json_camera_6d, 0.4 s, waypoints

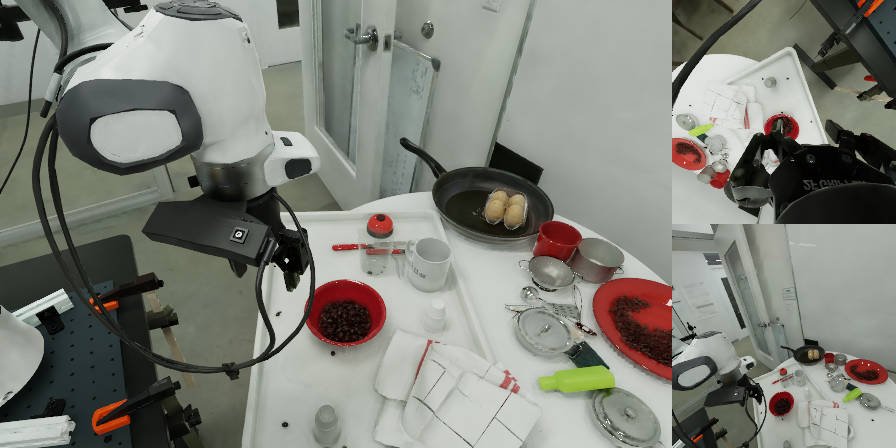R -96 75 561, 6 75 66, -93 -19 31, 72. Camera 710, 0 -76 -65
{"arm": {"position": [-0.096, 0.075, 0.561], "rotation": [-0.361, 0.631, -0.686, -0.930, -0.194, 0.311], "gripper": 0.072}}

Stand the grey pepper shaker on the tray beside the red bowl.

{"arm": {"position": [-0.062, 0.132, 0.572], "rotation": [-0.256, 0.637, -0.727, -0.966, -0.141, 0.216], "gripper": 0.072}}
